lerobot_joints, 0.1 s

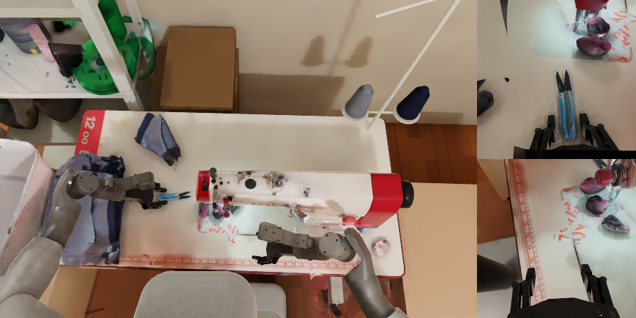R joints -14 46 -15 -120 2 27 57, 268 -89 76, 12 71 -70, 99 -16 0, 61. L joints -24 50 38 -75 -17 3 -65, 420 212 20, 12 -72 -68, -99 -17 0, 34. Camera 78 -42 1167, 39 2 -92, 4 -100 0
{"right_j1.pos": -13.5, "right_j2.pos": 46.4, "right_j3.pos": -15.1, "right_j4.pos": -120.0, "right_j5.pos": 1.9, "right_j6.pos": 26.6, "right_j7.pos": 56.7, "right_grip.pos": 84, "left_j1.pos": -24.0, "left_j2.pos": 50.1, "left_j3.pos": 38.0, "left_j4.pos": -75.3, "left_j5.pos": -16.6, "left_j6.pos": 2.9, "left_j7.pos": -65.3, "left_grip.pos": 47}

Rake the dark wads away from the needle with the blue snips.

{"right_j1.pos": -13.5, "right_j2.pos": 46.4, "right_j3.pos": -15.1, "right_j4.pos": -120.0, "right_j5.pos": 1.9, "right_j6.pos": 26.6, "right_j7.pos": 56.7, "right_grip.pos": 83, "left_j1.pos": -24.1, "left_j2.pos": 51.2, "left_j3.pos": 40.3, "left_j4.pos": -71.9, "left_j5.pos": -20.9, "left_j6.pos": -2.3, "left_j7.pos": -64.6, "left_grip.pos": 0}
